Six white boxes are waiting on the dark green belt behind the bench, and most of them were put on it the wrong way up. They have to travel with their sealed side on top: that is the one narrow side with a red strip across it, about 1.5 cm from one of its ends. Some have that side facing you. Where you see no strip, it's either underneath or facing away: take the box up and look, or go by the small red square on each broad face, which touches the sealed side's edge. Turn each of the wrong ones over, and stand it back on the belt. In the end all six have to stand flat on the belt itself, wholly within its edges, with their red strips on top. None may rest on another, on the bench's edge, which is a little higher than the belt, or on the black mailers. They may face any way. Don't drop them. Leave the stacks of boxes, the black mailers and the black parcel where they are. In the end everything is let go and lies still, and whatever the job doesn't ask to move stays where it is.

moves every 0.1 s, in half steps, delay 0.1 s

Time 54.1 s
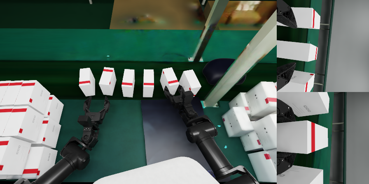C559 R552697378478525594597500522059e583650237 L443685356504503600600492496083e403645227

R499500498500500500530
R504500482500500500525
R511502463497500499511
R520498422
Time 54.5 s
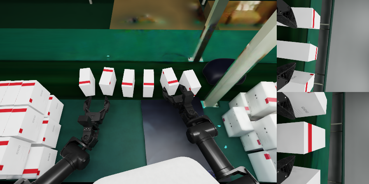C559 R552695377478524595597500523088e585650234 L443685356504503600600492496083e403645227

R525488392494500500500
R556494390480512498500
R584494404472522497500e559478413
R609484446465530497500e538482456
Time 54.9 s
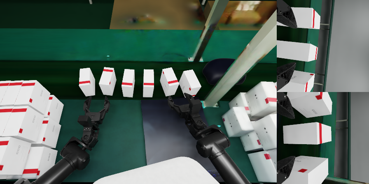C559 R560693359484533593599501517089e596648220 L443685356504503600600492496083e403645227

R625490475461536496500
R608482514468530498500
R584484537472524499500
R548490541484514501500
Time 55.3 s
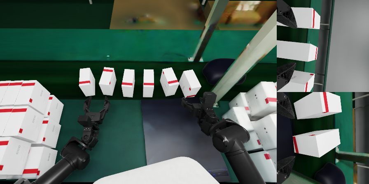C559 R582692355504557582600500495089e601645220 L443685356504503600600492496083e403645227

R518492536492506503500
R504508513
R499506504
R499508496
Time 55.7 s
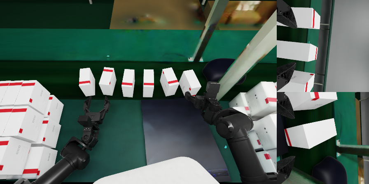C559 R586690361508561579600500490089e599644229 L443685356504503600600492496083e403645227

R499508496
R501508496e492506496
R501508496
R501504497
R501504496
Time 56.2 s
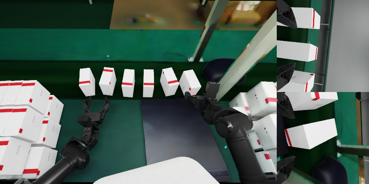C559 R586691361507561579600501490089e599645229 L443685356504503600600492496083e403645227

R501504496
R501504497
hold
hold
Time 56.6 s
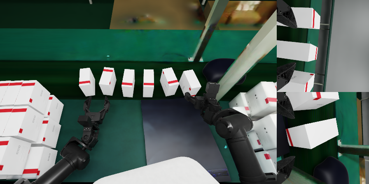C559 R586691360508562578600500490089e598645229 L443685356504503600600492496083e403645227

hold
R499506523
R498514545
R496510563
R496508569
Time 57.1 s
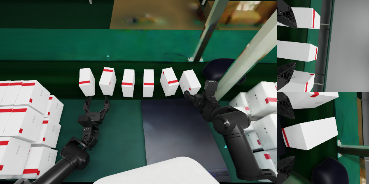C559 R586694365508562578600500490089e597645233 L443685356504503600600492496083e403645227

R497502554
R498500537
R499498517
R498498507
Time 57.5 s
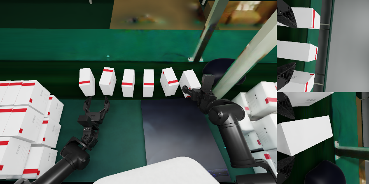C559 R586695374508562578600500490089e594643241 L443685356504503600600492496083e403645227

hold
hold
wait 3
R499498503502500499462
R501498502500500500462
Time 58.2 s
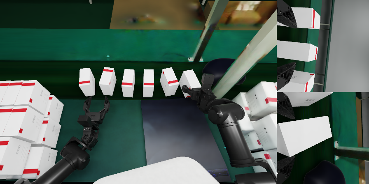C559 R586695375508562578600500490087e593643242 L443685356504503600600492496083e403645227

R500500500500498500466
R502500499500500500482
R502500499500500500486
R502500499500500500487
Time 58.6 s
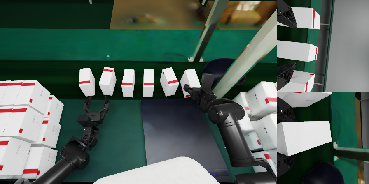C559 R585694375507561579600501491064e594643242 L443685356504503600600492496083e403645227

R501490504499500498487
R501480510
R501442521501498497490
R499406530503496497490
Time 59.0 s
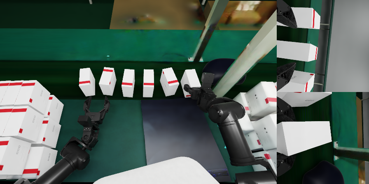C559 R585693375507563577600499491064e594641244 L443685356504503600600492496083e403645227

R505394545511476463490
R507406552514454428489
R501442540507442415490
R500460532505438416490e549438521
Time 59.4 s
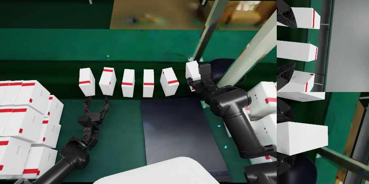C559 R587678382510557582594467511061e601633249 L443685356504503600600492496083e403645227

R507468527503436417490e545438514
R506476523499436416490
R504478520495438417490
R503478516493440418490
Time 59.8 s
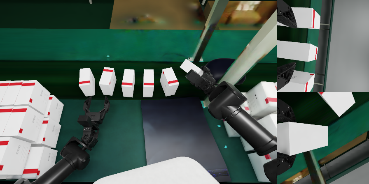C559 R588674387504553585546423545061e610621253 L443685356504503600600492496083e403645227

R495480510491438418490
R494484508490438419490
R495490504488438420490
R494492500488436422490e503458520
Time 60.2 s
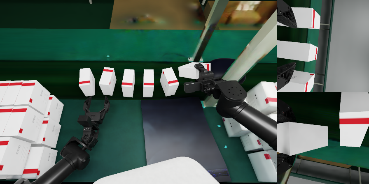C559 R585674387497559580473422557061e614609257 L443685356504503600600492496083e403645227

R492506496488434426490e497464522
R496520493485434431490
R497542491486442446490
R496550495489452461490
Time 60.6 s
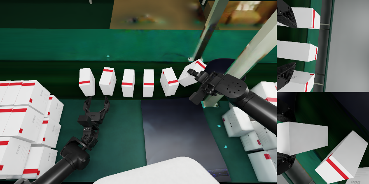C559 R582679384493571571417456535061e612602261 L443685356504503600600492496083e403645227

R503544495492470477490
R502526499496484489490
R502502506501494496490
R498494507
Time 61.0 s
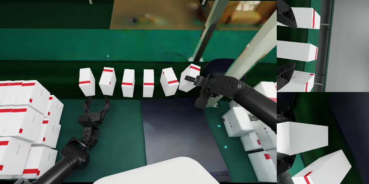C559 R582689382490576565406471519061e608601266 L443685356504503600600492496083e403645227

R498488507
R498488507
R498488507
R498488507
R500492506
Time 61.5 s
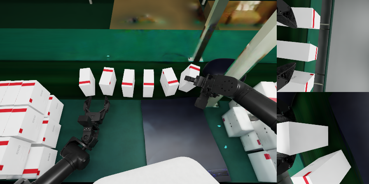C559 R582688382490576565406471519061e608601266 L443685356504503600600492496083e403645227

R499494504
R501496502
hold
hold
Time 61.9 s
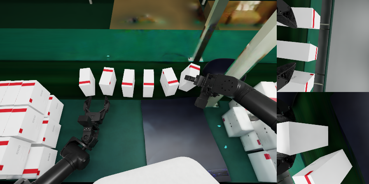C559 R582688383490575565406471519061e608600266 L443685356504503600600492496083e403645227

hold
R499502492489484474490
R500504481480468446490
R494508496480474460490
R496520506483488487490
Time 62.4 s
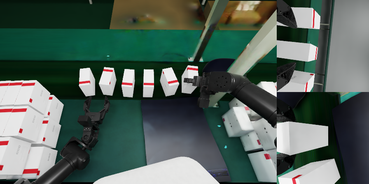C559 R581689380498582557401493508060e604597270 L443685356504503600600492496083e403645227

R509526503487500500490
R509520501494504502490
R504512499
R498512494
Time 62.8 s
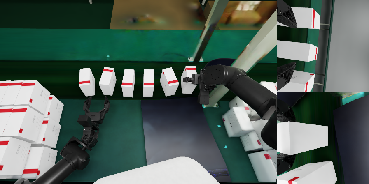C559 R582692381499586552400495506060e596597276 L443685356504503600600492496083e403645227

R498506494
R501506496
R501506496
R501506496
R501506496
R501504496
hold
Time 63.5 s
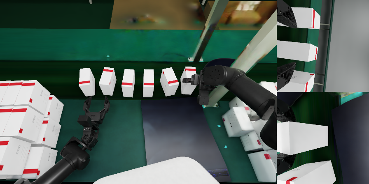C559 R581692381499586551400495506060e596597276 L443685356504503600600492496083e403645227

hold
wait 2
R500500500500500500525
R500500500500500500525
R500484487498498501521
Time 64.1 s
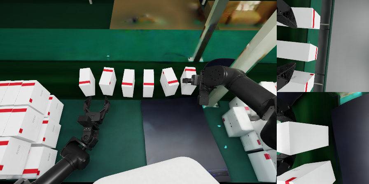C559 R581693381499586551400495506069e597597275 L443685356504503600600492496083e403645227

R498466475496498501509
R497424454496500501500
R492394437494498502500
R490390440500498500500
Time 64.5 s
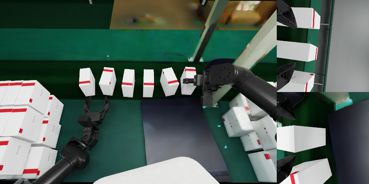C559 R582684373499588548400495507085e604592271 L443685356504503600600492496083e403645227

R487402449
R487438462504498499500
R492458477
R496482489
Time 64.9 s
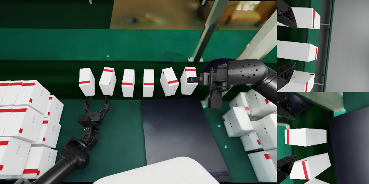C559 R581668363500587549400496506085e615586262 L443685356504503600600492496083e403645227

R499490498
hold
hold
hold
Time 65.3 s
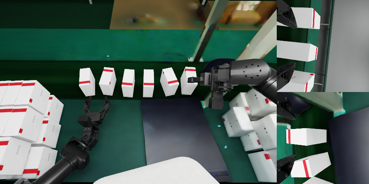C559 R580666363500587549400496506085e616585261 L443685356504503600600492496083e403645227

hold
hold
hold
hold
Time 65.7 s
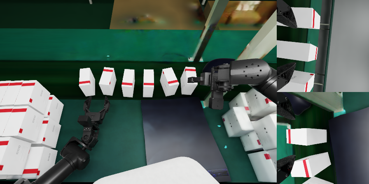C559 R580666363500587549400496506085e616585261 L443685356504503600600492496083e403645227

hold
hold
hold
hold
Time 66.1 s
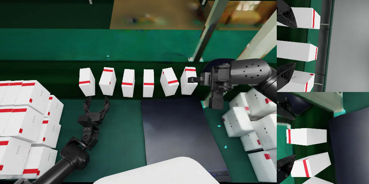C559 R580666363500587549400496506085e616585261 L443685356504503600600492496083e403645227

hold
hold
hold
hold
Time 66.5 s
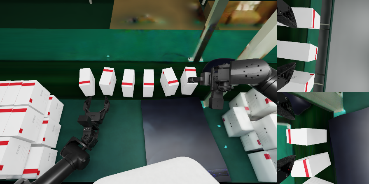C559 R580666363500587549400496506085e616585261 L443685356504503600600492496083e403645227

done
